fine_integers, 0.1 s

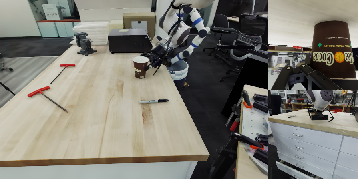R 662 -6 62, 33 85 -41, -93 36 0, 82. Camera 270 623 408, 47 -68 -56, -82 -57 -1
66223,-555,6248,-11693,17104,7573,8169

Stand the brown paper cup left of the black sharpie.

66160,-341,7607,-11738,17092,7587,8151
